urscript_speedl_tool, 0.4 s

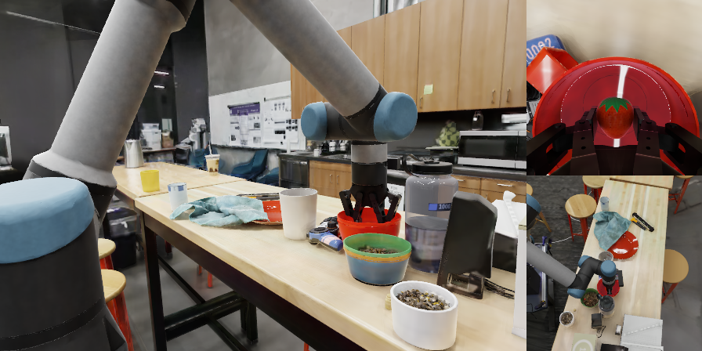R 230 243 702, 0 100 0, 79 0 -62, 38. Camera 291, -1 15 99, 100 5 0

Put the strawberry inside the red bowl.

speedl(in_tool([-0.001, -0.001, -0.014, 0.00, 0.01, 0.00]), a=5)
rq_move(104)
